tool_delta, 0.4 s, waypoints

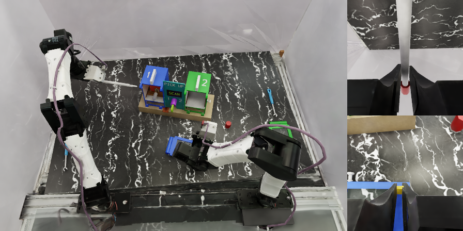R 91 927 422, 17 50 85, 97 8 -24, 9. L -422 770 653, 3 97 25, -20 25 -95, 11. Camera 967, -2 86 51, 100 3 0

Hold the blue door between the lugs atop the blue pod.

R545495473501500501491 L500500500500500500489
